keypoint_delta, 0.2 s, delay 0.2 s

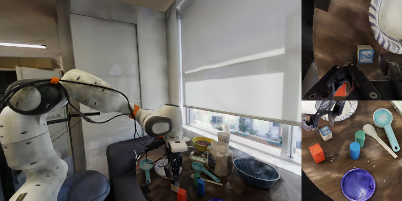R 91 416 531, 0 100 1, 61 -1 79, 44. Camera 471, 0 9 100, 100 5 0

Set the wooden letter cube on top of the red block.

R503524498504500502497500496
